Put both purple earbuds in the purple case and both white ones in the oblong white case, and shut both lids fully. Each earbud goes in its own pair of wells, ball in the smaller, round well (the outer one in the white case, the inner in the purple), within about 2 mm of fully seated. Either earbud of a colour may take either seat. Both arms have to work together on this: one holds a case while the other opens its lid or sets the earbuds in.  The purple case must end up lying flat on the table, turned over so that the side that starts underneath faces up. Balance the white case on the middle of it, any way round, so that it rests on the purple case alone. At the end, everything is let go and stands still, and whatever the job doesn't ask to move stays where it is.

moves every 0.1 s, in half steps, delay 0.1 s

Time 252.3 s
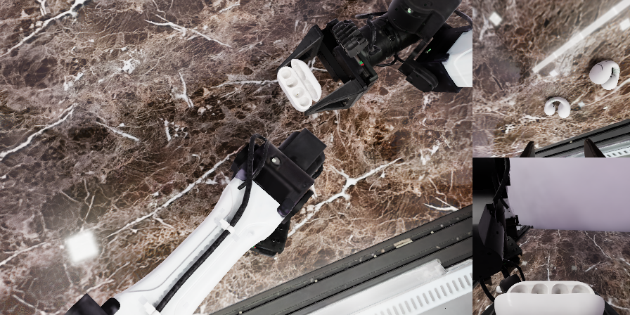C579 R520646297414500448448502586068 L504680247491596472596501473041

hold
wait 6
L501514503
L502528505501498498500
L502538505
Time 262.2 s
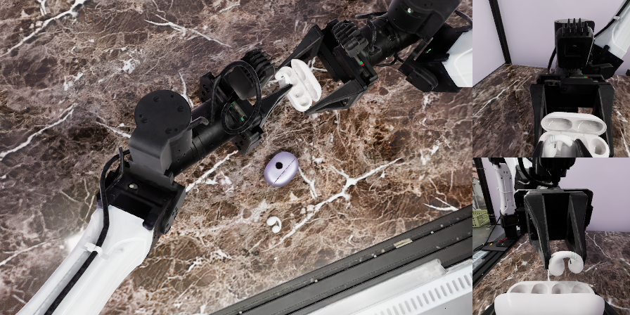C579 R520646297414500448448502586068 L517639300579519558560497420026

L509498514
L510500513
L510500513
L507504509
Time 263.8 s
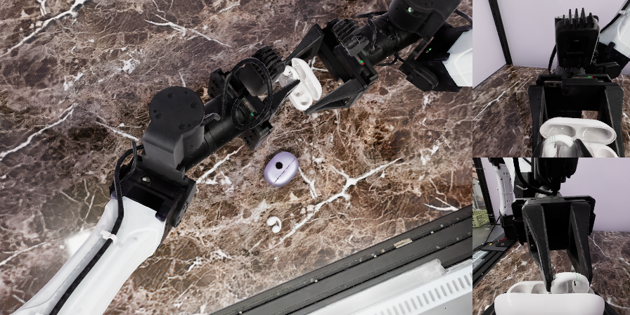C579 R520646298414500449449502586068 L520641303578518559560499420026

L500504500
L501504498
L501504498
L498504499497502501514
L501504498497502501505
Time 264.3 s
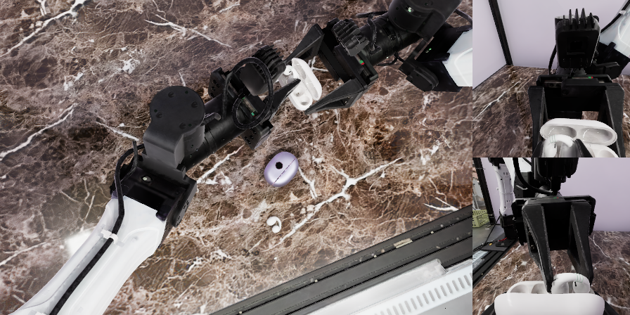C579 R520646298414500448448502586068 L520641303578518560561500421027

L501504498
L502504494498504499495
L500504496
L501504496
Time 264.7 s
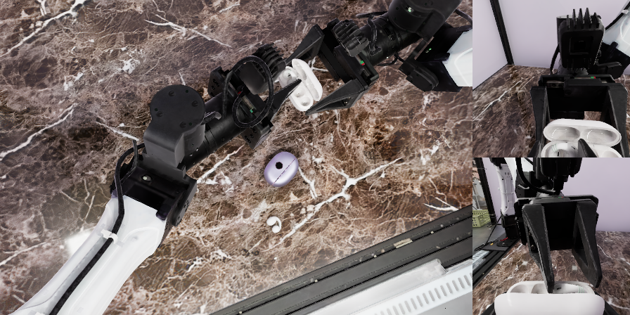C579 R520646297415500448448502585068 L519641303578518560561500421031

L501504496
L500504496
L500504496
L501504496
L501504496
L501504496
L499496497
L499490497
L474480483
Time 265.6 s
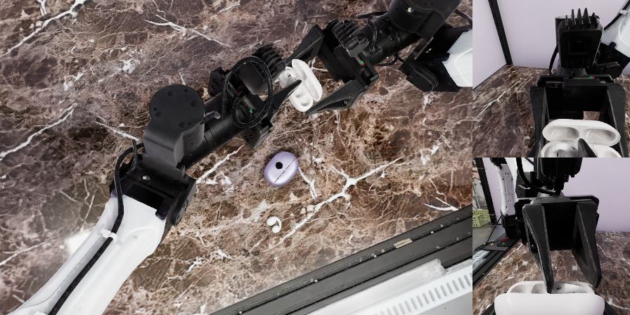C579 R520646297415500448448502585068 L520641303579518559560500420031

L450470469
L444468463
L442476451488498508511
L448482452481494514511
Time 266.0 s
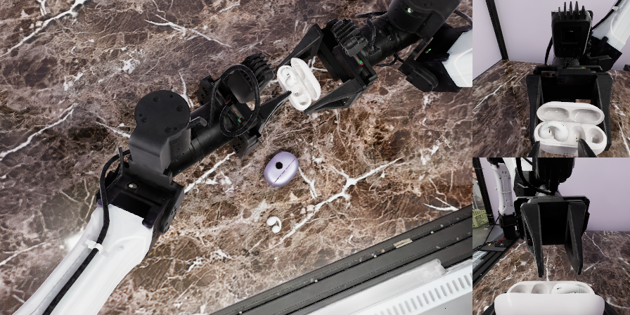C579 R519646298414500449449502586068 L515642299580522556558496419033

R503500497 L463494447473494524508
R503502497 L473508444467494528500
R503500497 L484524448464492535500
R503502497 L492528454465492540500
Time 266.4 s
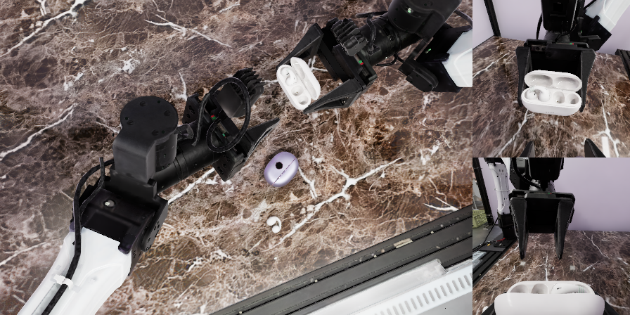C579 R519646298414500450450502586068 L511645290577538550558488420042

R503502497 L498520456470492542500
R503502497 L497518458474494544500
L491522462475494548500
L489528463474496550500
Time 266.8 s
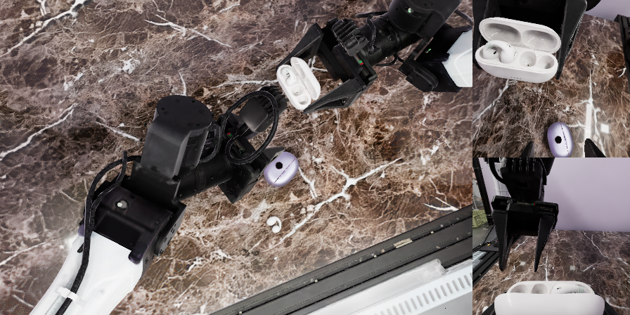C579 R519646298414500449449501586068 L513652282569561539559482421042

L491538464475498552500
L488546461474498554500
L486546458475500557500
L486538460478502556500
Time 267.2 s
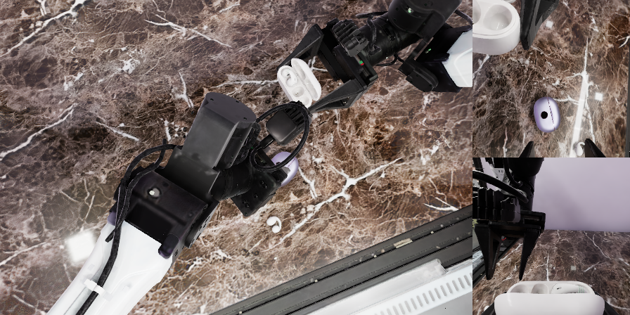C579 R519646297414500449449501586068 L516658275555580525560482422042

L485534462482504557500
L482534463482506557500
L481532462484510558500
L481532462485512559500
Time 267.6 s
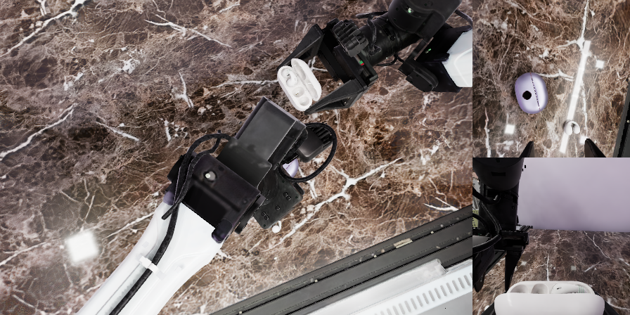C579 R519646297414500449449501586068 L518666268536593509560485421042

L479530461487514559500
L478526459487514559500
L476524463488516558500
L475518466491516555500
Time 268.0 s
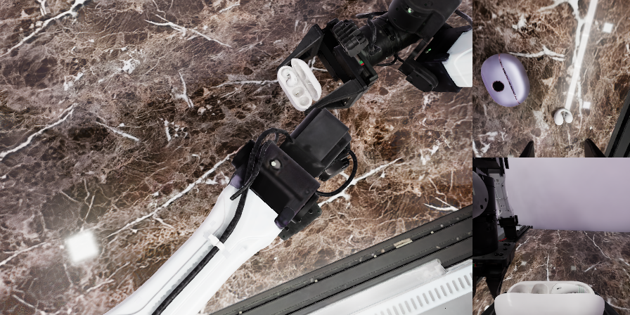C579 R519646297414500449449501586068 L519673261513599496556490418042

L471510476495512545500
L470504484499510536500
L471498493502508529500
L477496499506508524500
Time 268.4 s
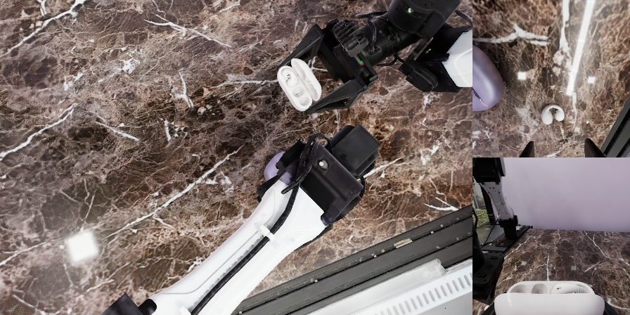C579 R520646297414500449449501586068 L519679255495599488552493415042

L481496503506508522500
L484498502507508520500
L484498502505508519500
L484498502505508519500
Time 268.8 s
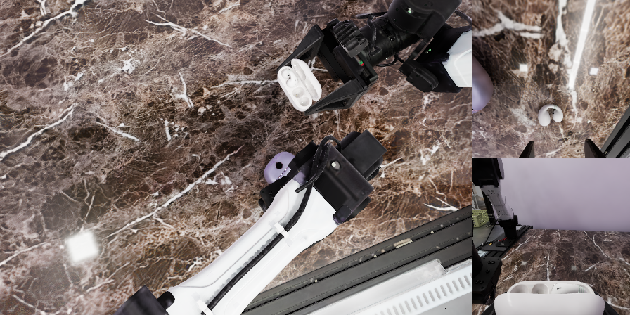C579 R520646297414500449449502586068 L519681254488598486550494414042

L484492507507506516500
L484486509508506512500
L484480509509504510500
L485478511510504508500
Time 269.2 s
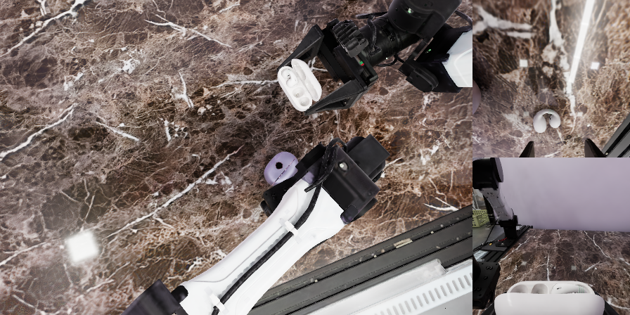C579 R520647297414500449449502586068 L519683253484598485549494413042

L485478511510504508500
L485478511510504508500
L487480510510504508500
L491484507507502505500
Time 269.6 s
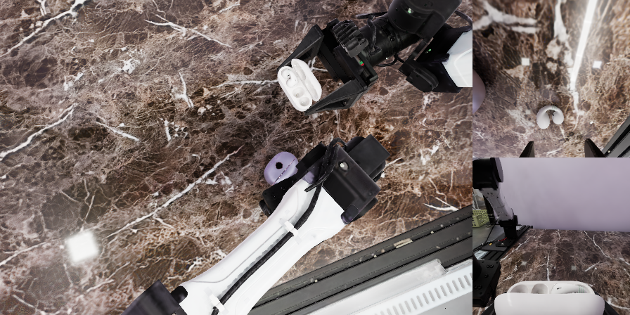C579 R520647297414500449449502586068 L518682253482597486549497413042

L496488505506502502500
L499490504
L501492503
L502492501
